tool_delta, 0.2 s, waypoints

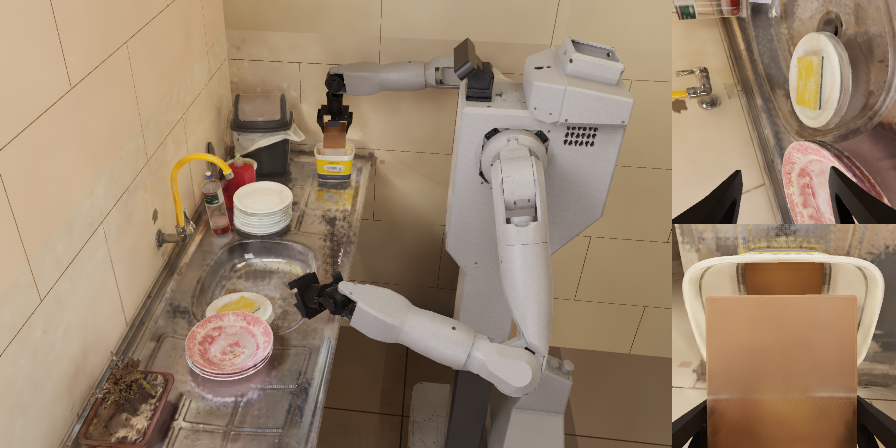R -4 1129 2267, 1 99 11, -100 0 5, 83. L -111 1149 1352, -58 50 64, 34 86 -37, 54. Base. Head 0 44. Camera 1315, 0 56 83, 100 0 0

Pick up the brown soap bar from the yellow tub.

R499500499500500500460 L500500500500500500501 B500500500
